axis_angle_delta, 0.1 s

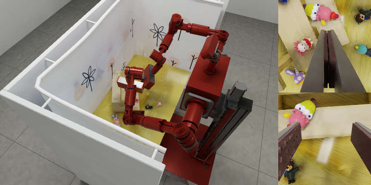R 407 4 151, 43 19 -88, 40 -92 0, 50. L 412 111 200, 2 -22 -98, -100 -9 0, 0. Camera 35 825 1302, 25 -54 -80, -91 -42 0

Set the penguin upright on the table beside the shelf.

right position: 0.1 -0.6 -0.4; rotation: -0.05 -0.27 -0.96 2.0; gripper: 4.2
left position: -0.1 -0.3 -0.2; rotation: -0.40 -0.20 0.90 2.1; gripper: 4.0
